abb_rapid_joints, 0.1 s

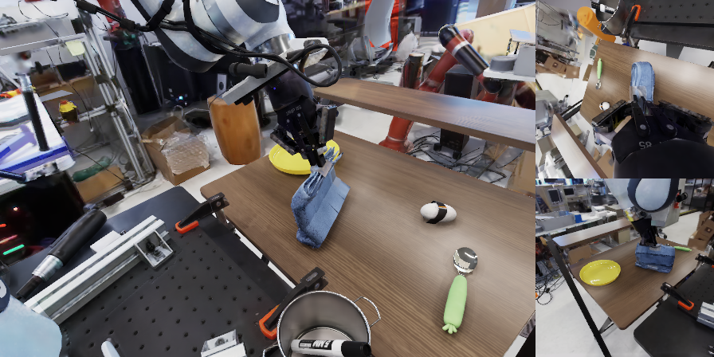R joints 50 29 -36 -128 -20 139 10, 498 25 126, -6 -52 -85, -39 80 -46, 9. Camera 183 -330 411, 43 73 -54, 80 -58 -15
MoveAbsJ [50.2,29.1,-36.3,-128.0,-19.7,138.9,10.4], vmax, fine, tool0;
g_MoveTo 9.1;

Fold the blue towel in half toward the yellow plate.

MoveAbsJ [35.3,24.8,-29.1,-127.4,-6.8,139.6,-11.1], vmax, fine, tool0;
g_MoveTo 0.0;
